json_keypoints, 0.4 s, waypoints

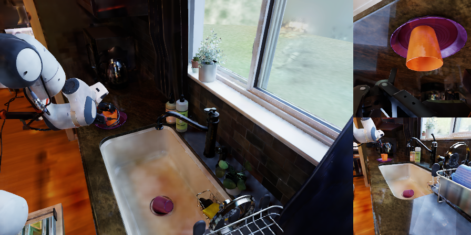R 358 605 137, 33 60 -73, -87 49 0, 89. Camera 286 -447 726, 35 77 -54, 91 -41 0
{"arm": {"points": [317.8, 533.3, 224.0, 405.2, 578.8, 136.4, 310.0, 631.9, 136.8]}}

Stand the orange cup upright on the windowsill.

{"arm": {"points": [342.3, 587.4, 153.1, 431.2, 634.4, 68.0, 336.2, 687.8, 68.0]}}
